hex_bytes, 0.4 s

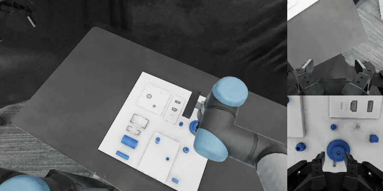R 206 705 212, 0 100 0, 44 0 90, 42. L -344 403 388, 0 100 -1, -83 -1 -56, 85. Camera 766, 0 90 43, 100 0 0

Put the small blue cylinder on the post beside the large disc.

81272B7F9800800800814800800800800800800016
